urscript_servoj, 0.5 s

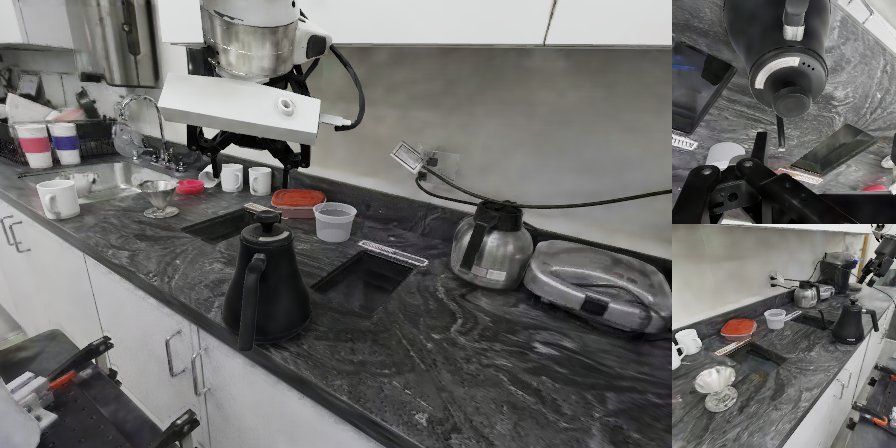R joints -15 -42 -21 -155 17 119 -77, 336 -127 253, 31 36 -88, -60 79 11, 88. Camera 16 -470 380, 79 49 -38, 55 -83 7
servoj([-0.2656, -0.7268, -0.3648, -2.7105, 0.2943, 2.0851, -1.3416])
rq_move(0)

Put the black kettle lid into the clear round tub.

servoj([-0.3141, -0.7855, -0.4512, -2.8011, 0.3584, 2.2019, -1.5511])
